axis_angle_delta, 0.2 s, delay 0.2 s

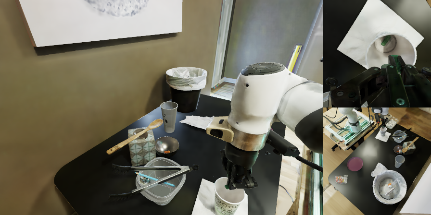R 278 226 145, 0 -1 -100, -79 61 0, 8. Camera 224 581 567, 60 -65 -47, -75 -66 -3

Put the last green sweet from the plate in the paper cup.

position: 0.1 -0.1 -3.3; rotation: 0.92 0.20 -0.34 0.7; gripper: 0.7
